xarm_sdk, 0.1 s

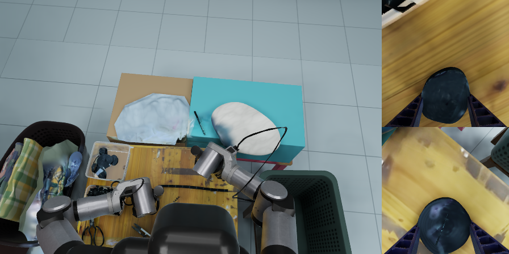R 430 -126 14, 22 -25 -94, -74 -67 0, 54. L 260 178 13, 8 15 -99, 88 -48 0, 50. Camera 45 -21 1286, 42 2 -91, 6 -100 0
right.set_servo_cartesian([430.5, -126.5, 13.7, 179.8, -19.2, -47.9])
right.set_gripper_position(446)
left.set_servo_cartesian([259.5, 177.9, 12.8, 179.7, -9.7, 61.5])
left.set_gripper_position(412)

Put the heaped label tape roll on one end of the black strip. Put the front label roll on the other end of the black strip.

right.set_servo_cartesian([425.6, -127.4, 28.2, 179.8, -19.2, -48.2])
right.set_gripper_position(328)
left.set_servo_cartesian([262.8, 175.2, 27.2, 180.0, -9.7, 61.4])
left.set_gripper_position(331)
